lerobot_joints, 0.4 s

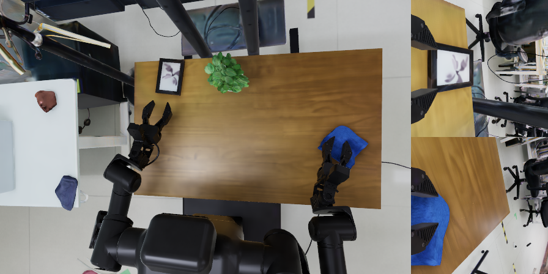R joints 61 -25 -25 -136 -49 14 -24, 292 -466 42, 77 -30 -57, -37 -93 -1, 41. L joints 26 30 5 -138 36 41 16, 443 233 81, 86 -12 -50, -13 -99 0, 61. Camera 310 -182 1126, 0 21 -98, 1 -98 -21
{"right_j1.pos": 61.5, "right_j2.pos": -25.2, "right_j3.pos": -25.4, "right_j4.pos": -135.6, "right_j5.pos": -48.8, "right_j6.pos": 14.5, "right_j7.pos": -24.0, "right_grip.pos": 38, "left_j1.pos": 25.6, "left_j2.pos": 30.2, "left_j3.pos": 4.6, "left_j4.pos": -137.5, "left_j5.pos": 36.4, "left_j6.pos": 41.5, "left_j7.pos": 15.6, "left_grip.pos": 56}

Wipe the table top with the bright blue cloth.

{"right_j1.pos": 69.1, "right_j2.pos": -21.3, "right_j3.pos": -20.2, "right_j4.pos": -138.5, "right_j5.pos": -39.6, "right_j6.pos": 7.9, "right_j7.pos": -20.0, "right_grip.pos": 37, "left_j1.pos": 25.6, "left_j2.pos": 30.2, "left_j3.pos": 4.6, "left_j4.pos": -137.5, "left_j5.pos": 36.4, "left_j6.pos": 41.5, "left_j7.pos": 15.6, "left_grip.pos": 56}
